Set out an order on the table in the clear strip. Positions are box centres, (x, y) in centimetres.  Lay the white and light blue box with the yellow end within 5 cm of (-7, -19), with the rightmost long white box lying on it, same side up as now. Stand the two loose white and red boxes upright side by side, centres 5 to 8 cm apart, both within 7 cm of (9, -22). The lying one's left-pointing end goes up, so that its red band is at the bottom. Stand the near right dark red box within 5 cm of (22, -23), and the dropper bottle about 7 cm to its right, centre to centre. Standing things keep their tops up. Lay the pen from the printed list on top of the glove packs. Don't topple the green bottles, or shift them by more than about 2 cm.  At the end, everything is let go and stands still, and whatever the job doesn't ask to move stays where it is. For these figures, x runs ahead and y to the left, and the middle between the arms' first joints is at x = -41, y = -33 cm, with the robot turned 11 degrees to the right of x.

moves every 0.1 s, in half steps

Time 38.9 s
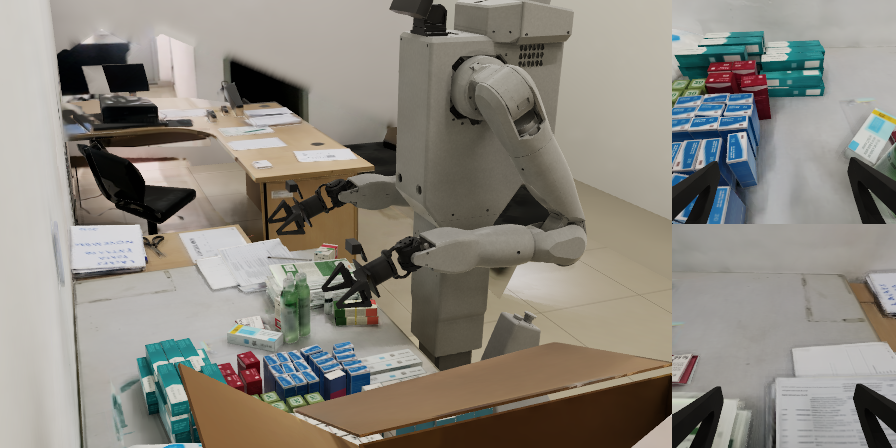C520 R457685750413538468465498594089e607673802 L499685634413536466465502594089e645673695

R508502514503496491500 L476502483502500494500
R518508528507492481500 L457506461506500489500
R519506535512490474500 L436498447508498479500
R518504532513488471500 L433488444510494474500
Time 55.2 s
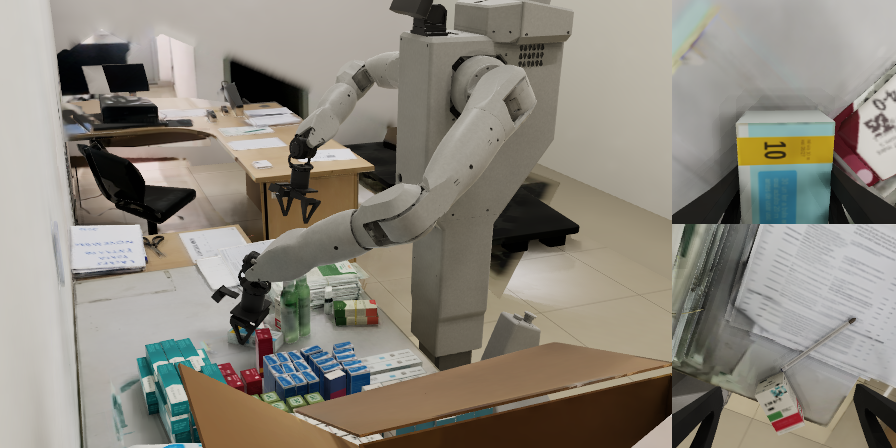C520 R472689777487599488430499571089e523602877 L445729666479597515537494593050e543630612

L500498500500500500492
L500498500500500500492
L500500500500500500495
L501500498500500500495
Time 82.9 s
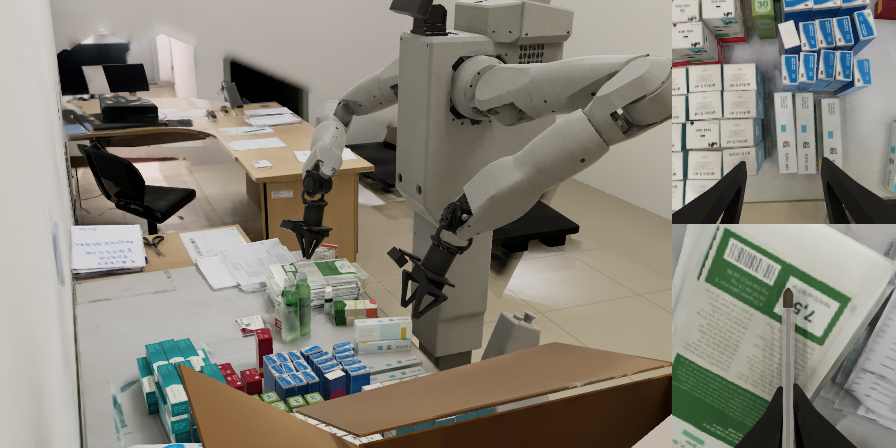C520 R483704736486598483426501568007e503630851 L541676597453587485468500595052e651561588

R515486454497478501500e452482468
R502482454497480503500
R498484465497488503500
R501500479497494501500e473484481
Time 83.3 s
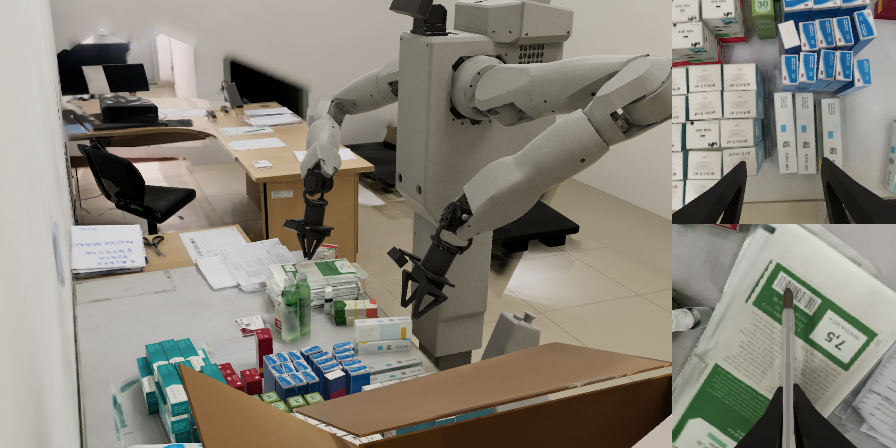C520 R483702729486597480420500560007e497628846 L541676597453587485468500595052e651561588

R508516490501494498500e469478485
R505516491
R485498484499498504500
R493500485e481486489
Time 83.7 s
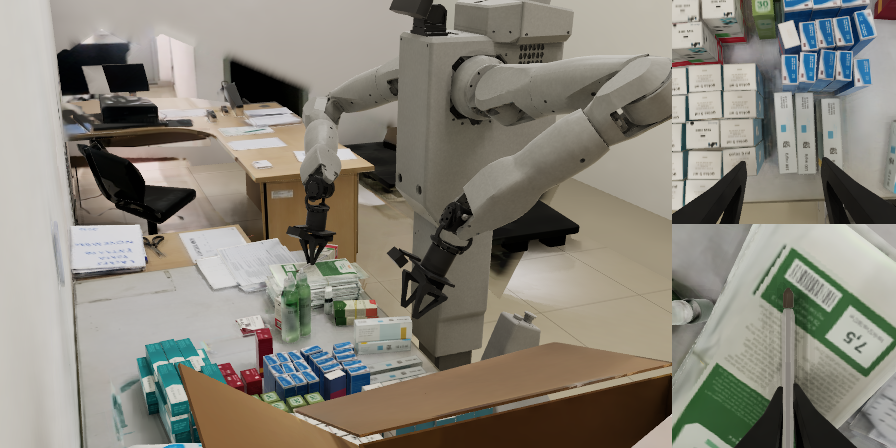C520 R485705729487597481419501558007e494626844 L541676597453587485468500595052e651561588

R502512494e482484491
R499512497
R490502492
R498500493497498501520
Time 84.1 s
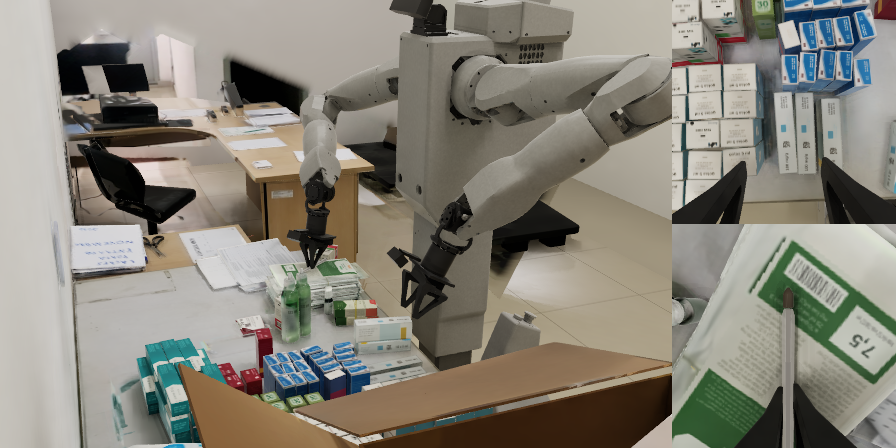C520 R485708729487597482418500558007e492625843 L541676597453587485468500595052e651561588

R502498494498498499520
R504498495498500499515
hold
R503498497
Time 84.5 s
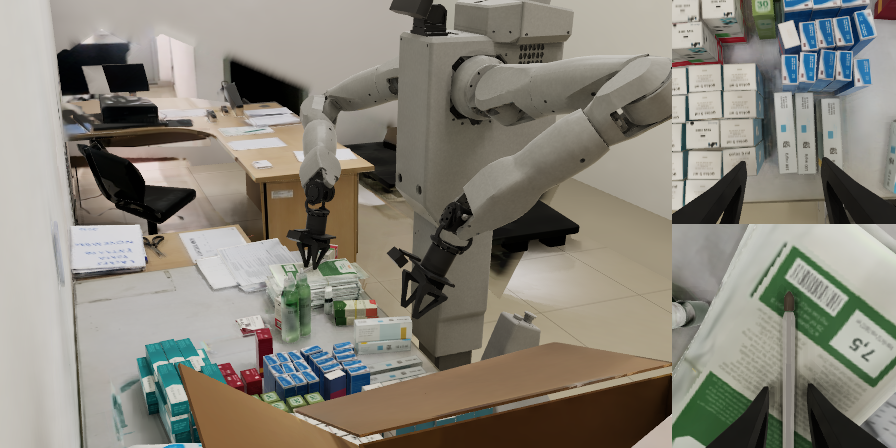C520 R485708728487597481418500558026e492625843 L541676597453587485468500595052e651561588

R503500497
hold
hold
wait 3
R502482507
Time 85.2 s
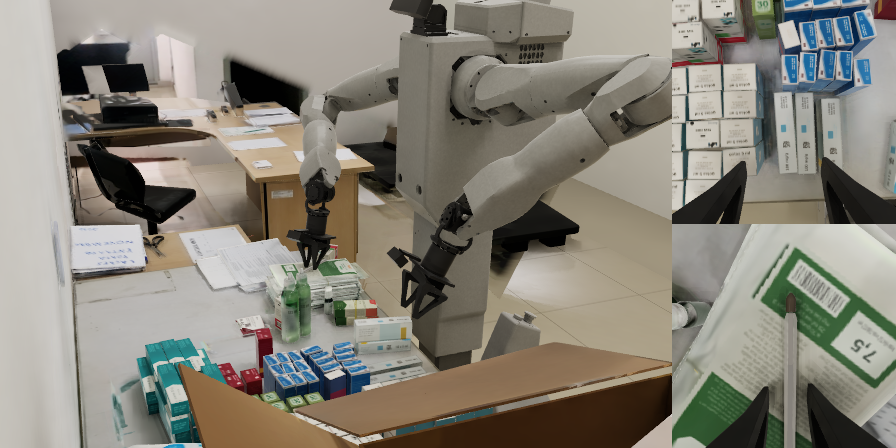C520 R485708728487597480418501557026e492624844 L541676597453587485468500595052e651561588

R503464514
R506460530501496498500
R496464545502496501500
R499480566502494501511
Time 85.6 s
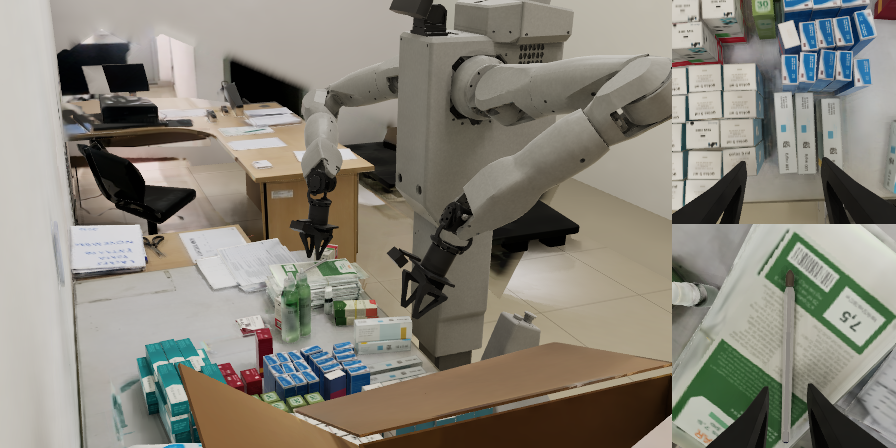C520 R487701733488597480417502555028e494620849 L541676597453587485468500595052e651561588

R501492577501492503511
R501498577502494501506
R505504580502494501513
R505504580502492501513
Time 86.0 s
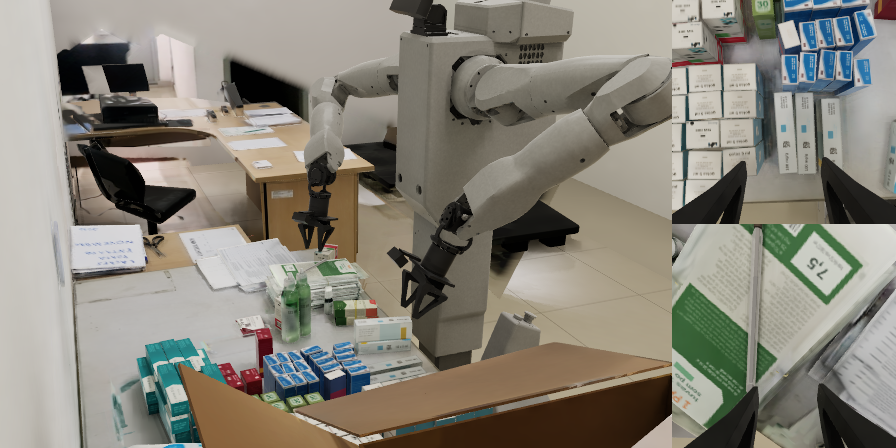C520 R486700744488597479414501551040e500613859 L541676597453587485468500595052e651561588

R509506584502492501508
R501504560
R502504558502496501513
R508508560500492500513
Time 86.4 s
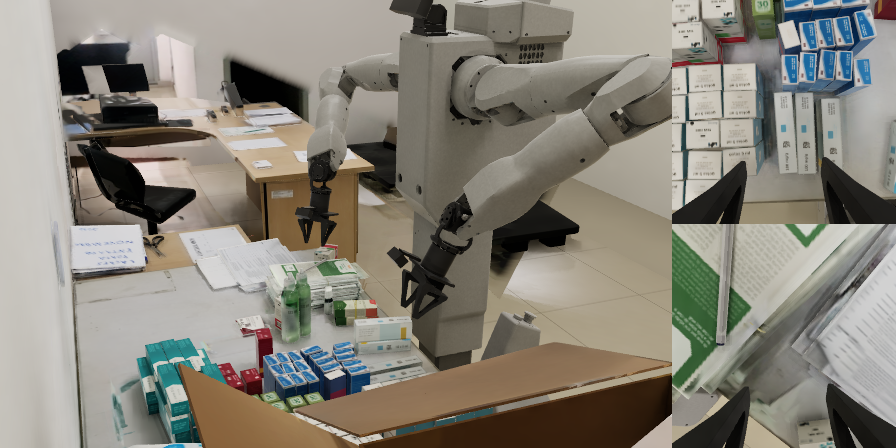C520 R488701757489597478411500545055e508605868 L541676597453587485468500595052e651561588

R512512579503492499508e557464547
R500508564e545476534
R506512564503496499513e544474531
R520520573501492496513
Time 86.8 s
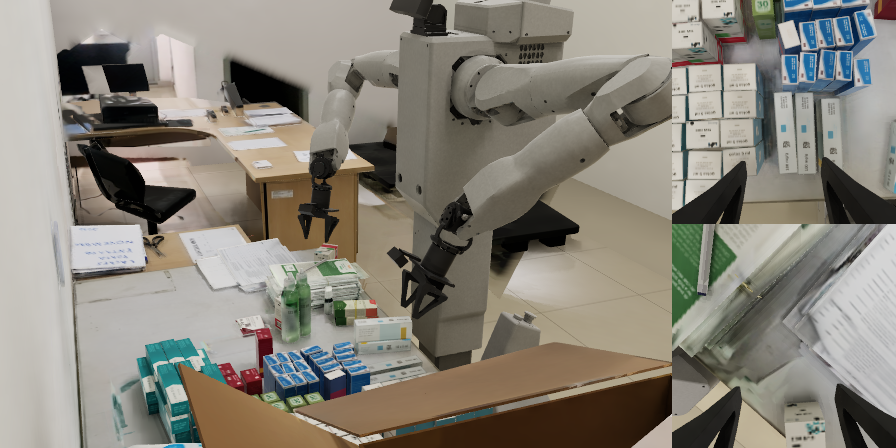C520 R488701766489597477409499541064e515601874 L541676597453587485468500595052e651561588

R514520588504492500508
R501512566
R500512551502498501500
R505514544500496500500
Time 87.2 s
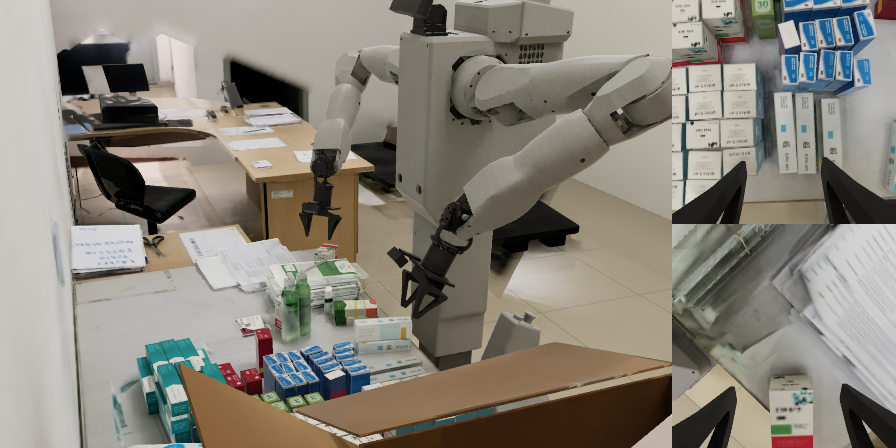C520 R489704778490597478407499537070e521594879 L541676597453587485468500595052e651561588

R507518551503496499500
R503516555
R502508530502498501500
R503512516
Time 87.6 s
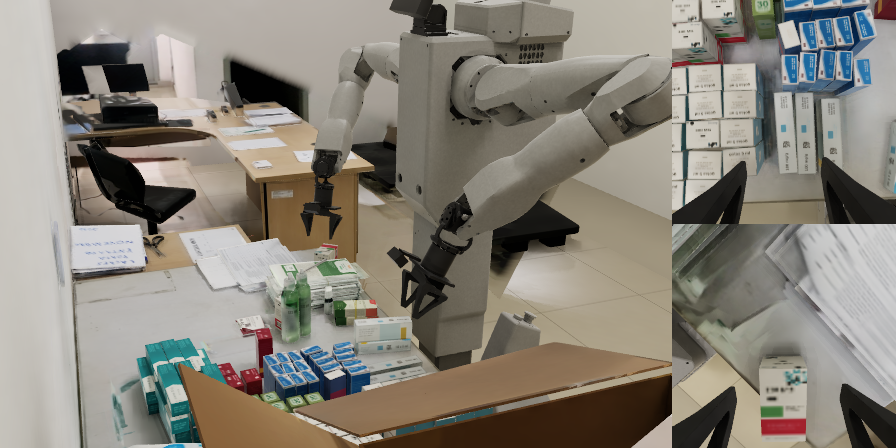C520 R490707786490597478406498535070e525590881 L541676597453587485468500595052e651561588

R503518510
R505522510
R505520508
R504518508
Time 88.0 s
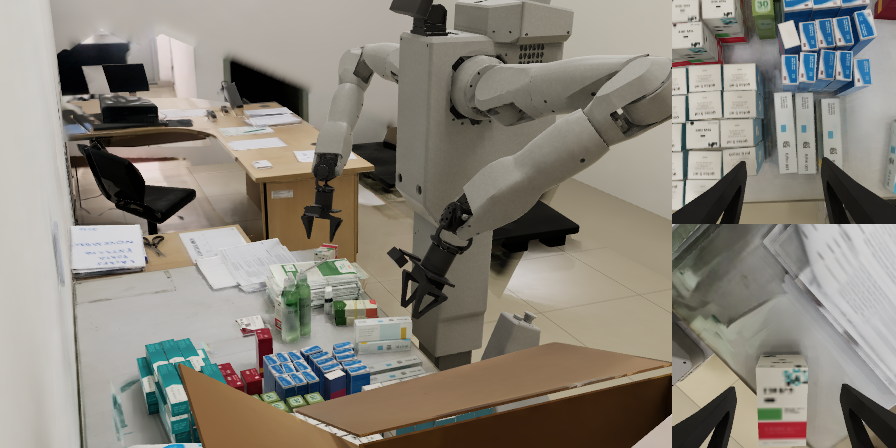C520 R490710787490597478406498535070e525591881 L541676597453587485468500595052e651561588

R501518509
R504518508
R504514506
R503508503
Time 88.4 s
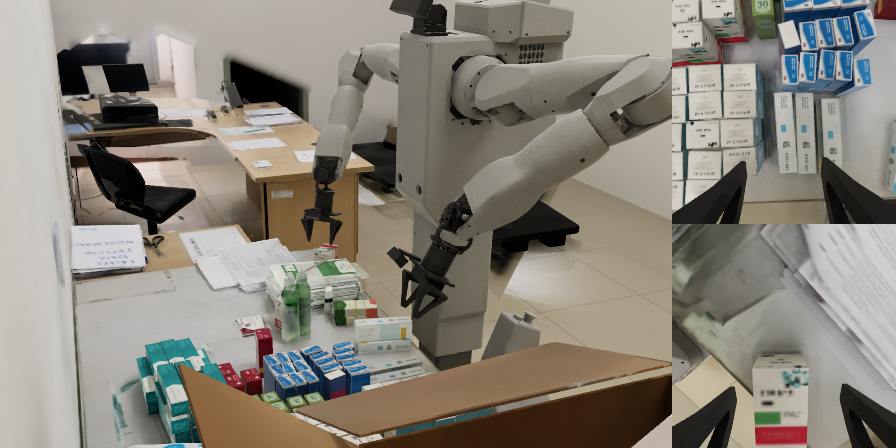C520 R490712788490597478406498535070e524592880 L541676597453587485468500595052e651561588

R501502503
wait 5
R508520503505498498500
R514538503512496496500
R513532500510498495500
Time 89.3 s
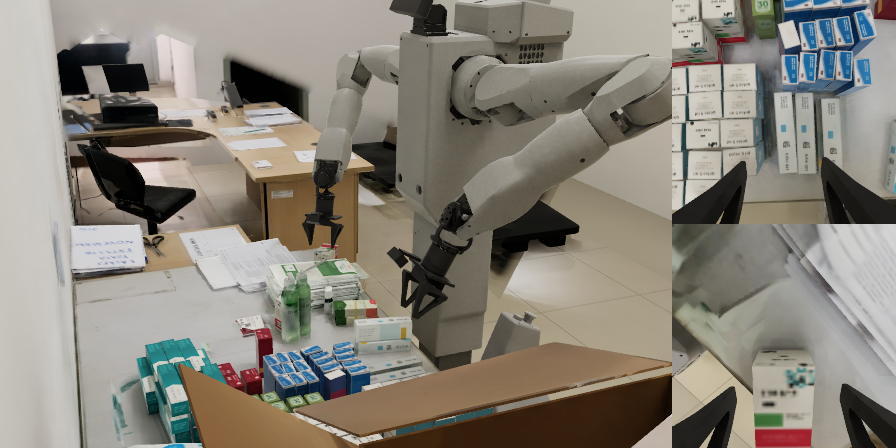C520 R492717789493598483406499533070e523595879 L541676597453587485468500595052e651561588

R507528492
R500528496
R497530501
R503520499
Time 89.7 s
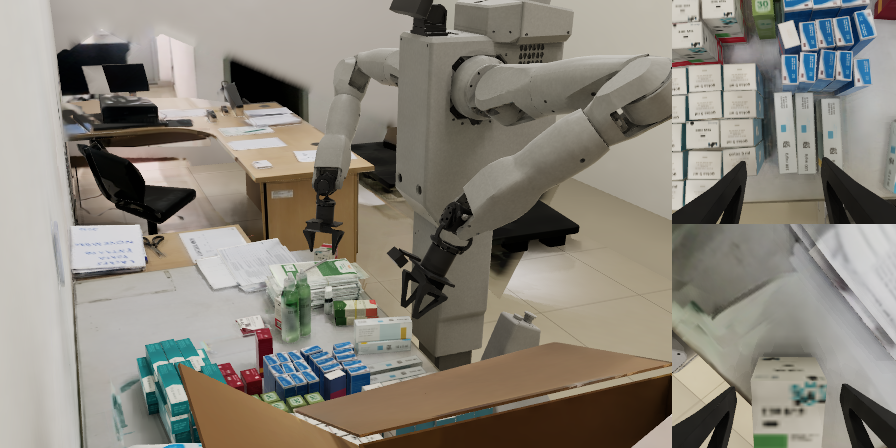C520 R492722789493598484406499533070e521598878 L541676597453587485468500595052e651561588

R501514496e505518498
R499514497e505516498
R504522501
R513528505
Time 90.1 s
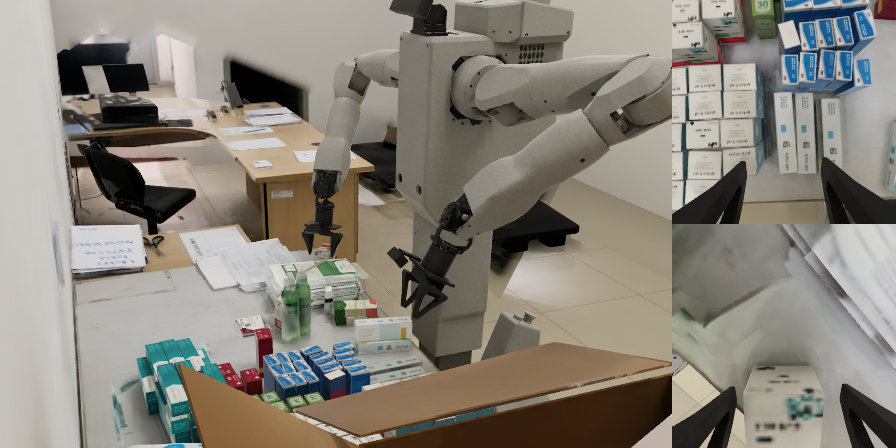C520 R491724789493598484406498533070e521600877 L541676597453587485468500595052e651561588

R508522501
R499516497
R497510497
R499504497500500500495
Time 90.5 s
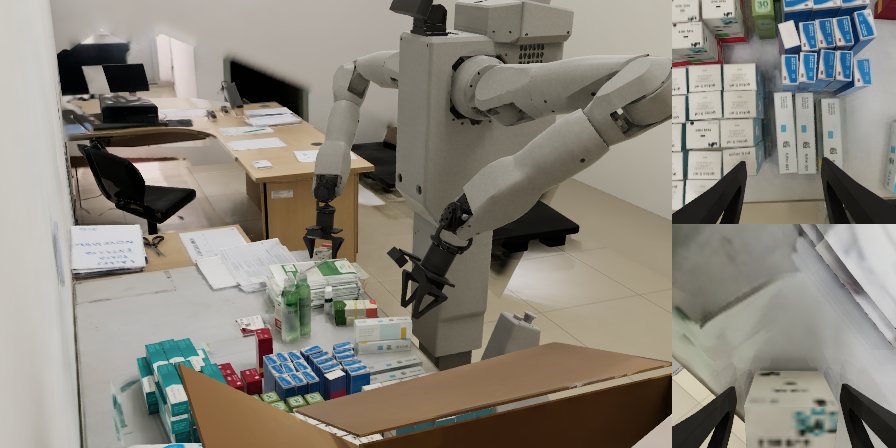C520 R492727788493598484406499533070e520602876 L541676597453587485468500595052e651561588

R500500500500500500495
R498500499500500500492
R498500499500500500492
R498500499499500502492
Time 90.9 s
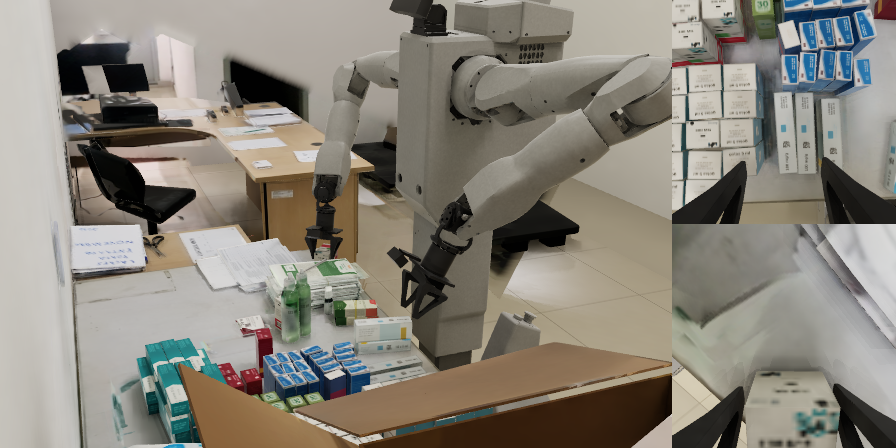C520 R492727788493598484406499533058e520602876 L541676597453587485468500595052e651561588

R498500499499500502492
R500500500500500500492
R502500501500500500492
R500500500500500500492
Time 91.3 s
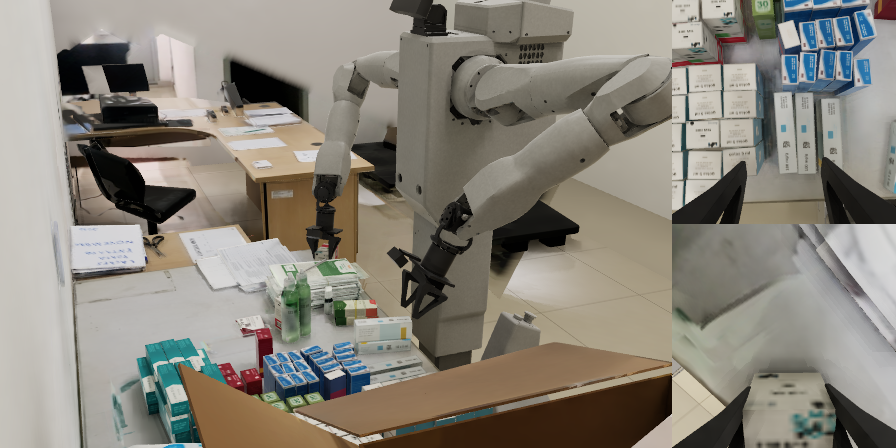C520 R492727788493598483406499533047e520602876 L541676597453587485468500595052e651561588

R500500500500500500492
R500500500500500500492
R500500500500500500492
R500500500500500500495
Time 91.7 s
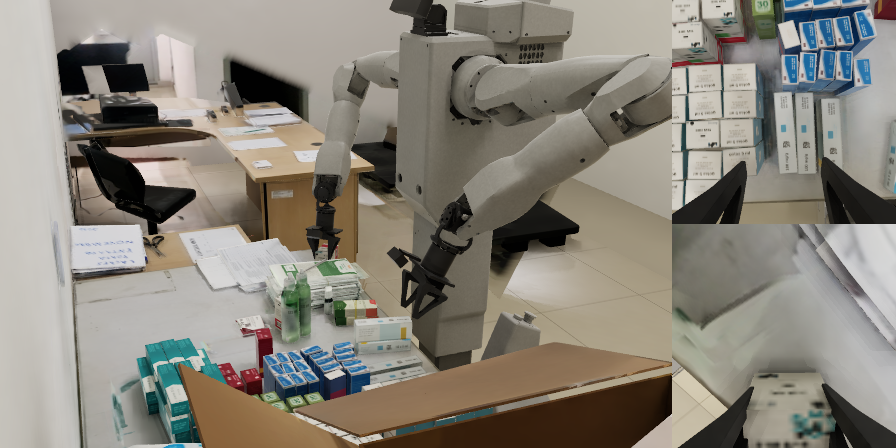C520 R492727788493598483406499533044e520602876 L541676597453587485468500595052e651561588

R500500500500500500495
R500500500500500500506
hold
hold
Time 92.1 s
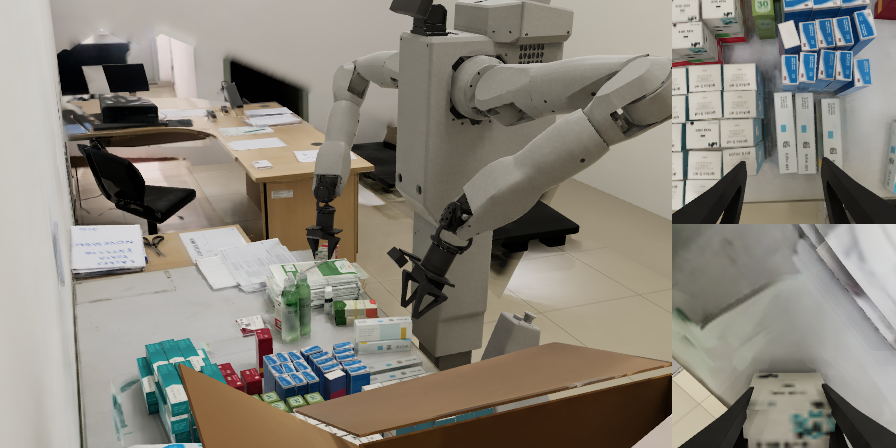C520 R492727788493598483406499533044e520602876 L541676597453587485468500595052e651561588

hold
R501472492
R503446486498502499500
R508424454493506502500
R501418432491510507500
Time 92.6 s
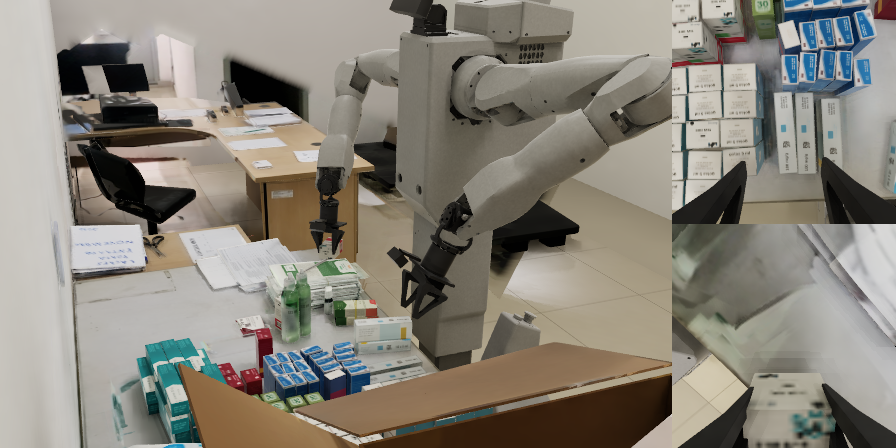C520 R495718784493598483407500536044e521600877 L541676597453587485468500595052e651561588

R502432420488508509500
R511448419488506504500
R510460427488506504500
R505474453492504504500
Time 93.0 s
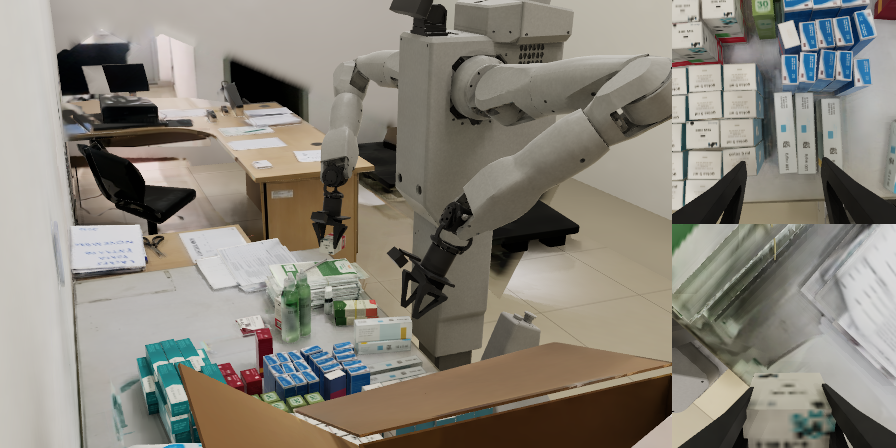C520 R496709771488596477409499541044e519602876 L541676597453587485468500595052e651561588

R503474450492504504500
R505470440490506503500
R505464423487506506500
R509474441490504503500
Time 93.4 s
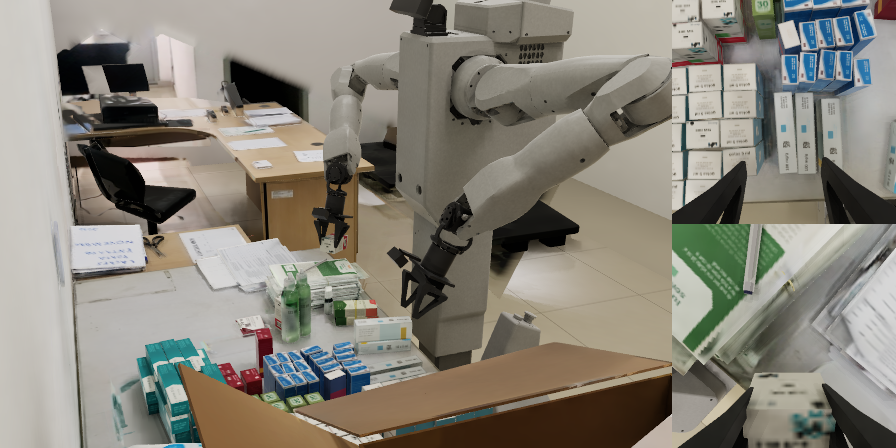C520 R497704760484595472411498545044e517606873 L541676597453587485468500595052e651561588

R507478445490504503500
R504476437490506505500
R504470425489506507500
R511478440490502503500
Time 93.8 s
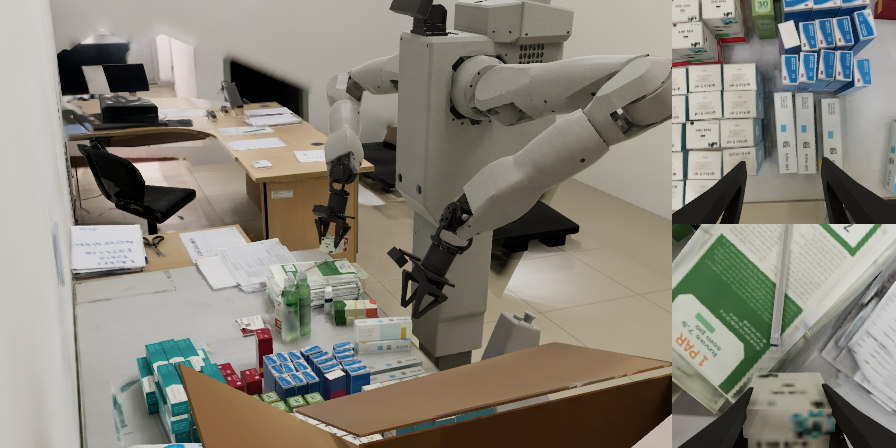C520 R498700749480592468413498548044e513612869 L541676597453587485468500595052e651561588

R511480440489502502500
R502480437489506507500
R500476423486508508500
R512482438489502502500
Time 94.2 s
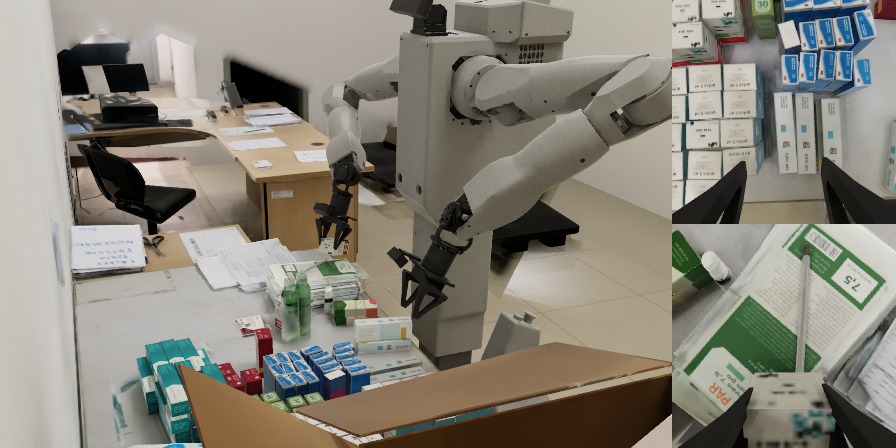C520 R498696738474589462415497552044e510619864 L541676597453587485468500595052e651561588

R512486443489502502500
R503486439489506507500
R505484423486506508500
R511486440489502502500
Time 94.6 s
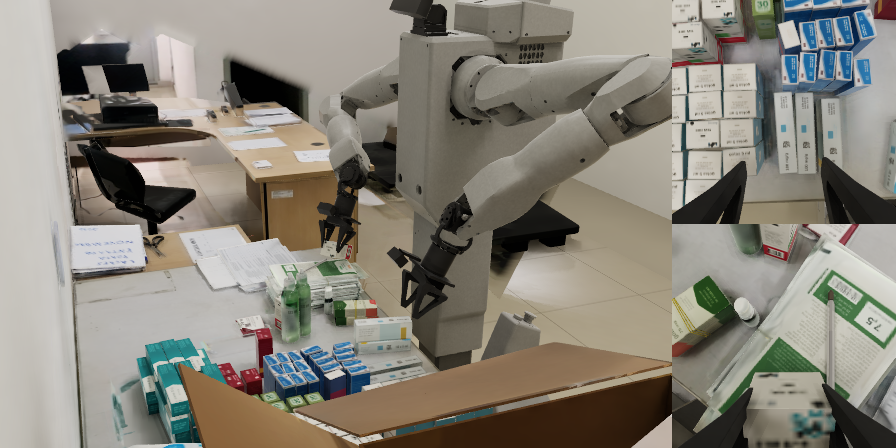C520 R499694726470585456416498554044e508628857 L541676597453587485468500595052e651561588

R506490443488504504500e505550468
R497492439488508509500e512560462
R505494423486508508500
R520496441489502500500
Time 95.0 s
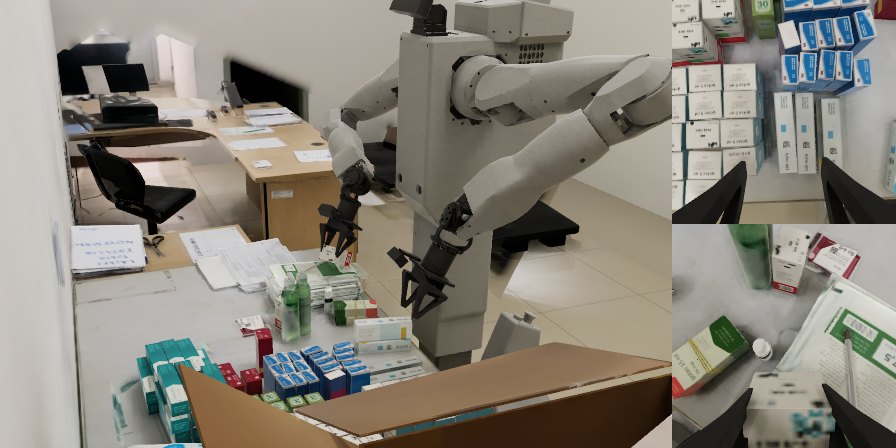C520 R499692715464580452419498558044e508638849 L541676597453587485468500595052e651561588

R508494443488502504500
R496496441488508510500
R496496424485510512500e530574443
R512496438488502504500e535562457
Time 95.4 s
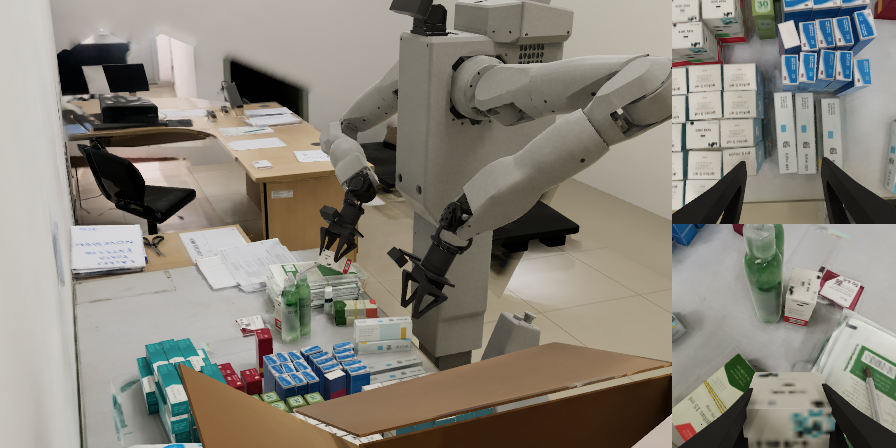C520 R498691704456573447422498562044e510647840 L541676597453587485468500595052e651561588

R515502442488504504500
R504506437486506508500
R496504424485510512500
R504498444489504507500e547556458
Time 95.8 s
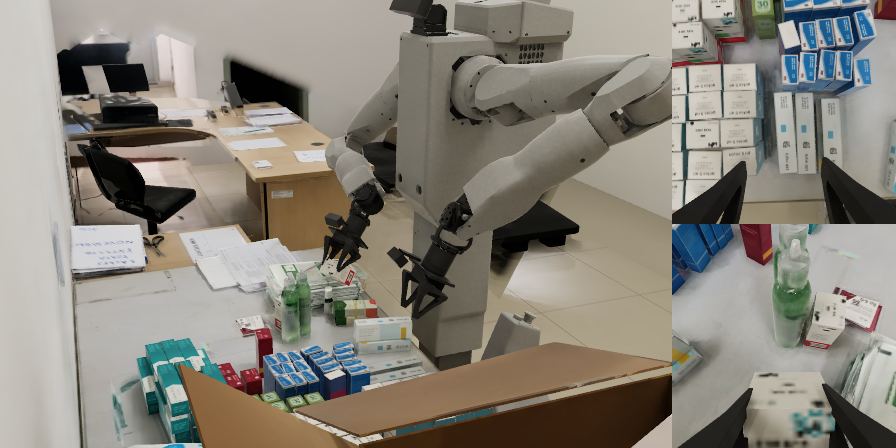C520 R499692692450566444424498565044e515657832 L541676597453587485468500595052e651561588

R499496444488504509500e560558458
R497506439486506510500e566560454
R507526430486508508500
R512508445488504504500
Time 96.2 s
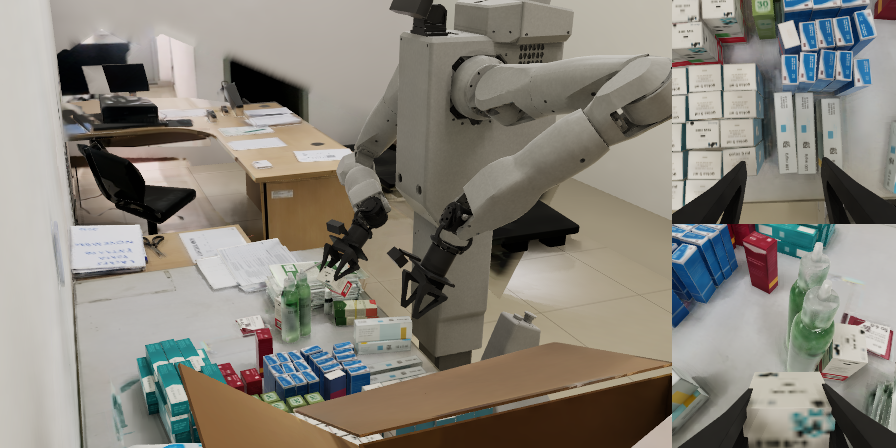C520 R497694683444558441427498568044e524666823 L541676597453587485468500595052e651561588

R497500445488504509500e548538456
R478500439484506513500e557540449
R473514428484510515500
R513520447490500503500
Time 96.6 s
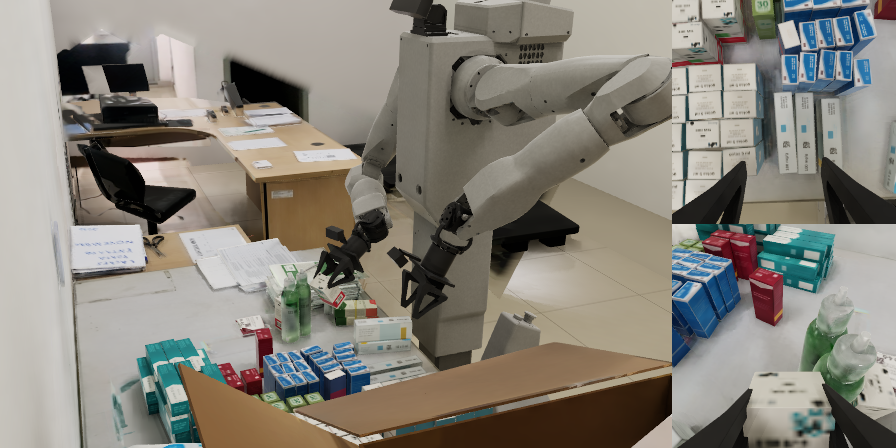C520 R493693671436547439430498571044e531673814 L541676597453587485468500595052e651561588

R496510452489500507500e541526458
R469506446484504513500e545526453
R462520435484508515500
R485528426484500513500
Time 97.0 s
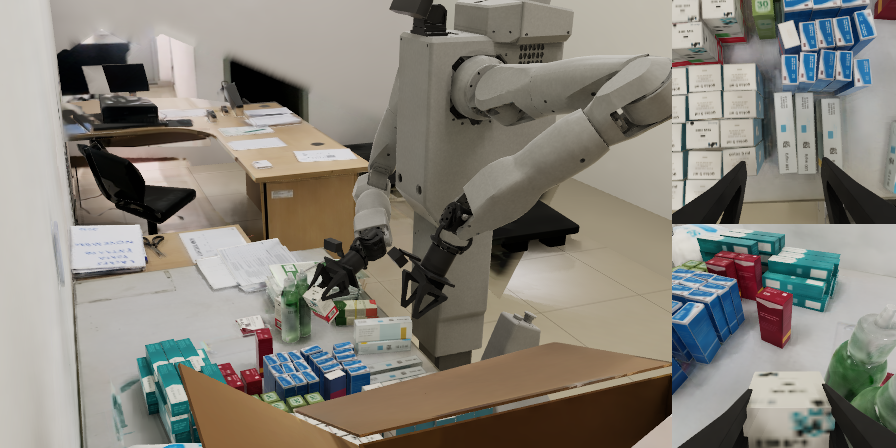C520 R490698659432535435431499572044e537677803 L541676597453587485468500595052e651561588

R472520430484500515500e517516436
R456516435483502517500e518514434
R464506459490504509500
R476514461491500507500
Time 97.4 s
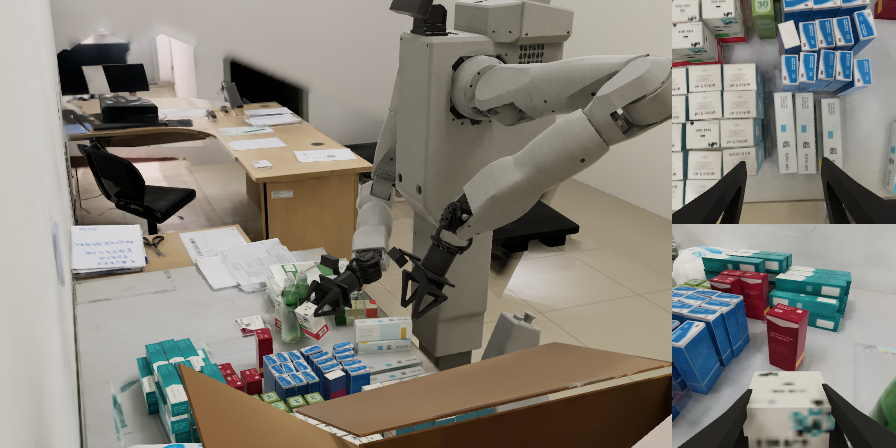C520 R485702649429523433431500572044e540680793 L541676597453587485468500595052e651561588

R473516458488498510500
R463526463491500512500e500502453
R471514468492500510500e504502459
R482508472492500505500
